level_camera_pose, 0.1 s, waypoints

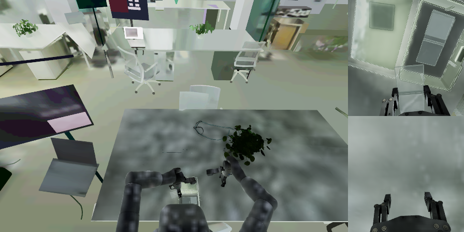R 399 1280 552, 0 100 0, 1 0 100, 62. L 58 1282 465, 6 100 1, 34 -1 -94, 47. Camera 1358, 2 71 70, 100 -2 0
R600820388500600500501500600062 L515820366506600501534499406047

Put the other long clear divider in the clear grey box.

R600820388500600500500500600063 L522820364506600501523499403040
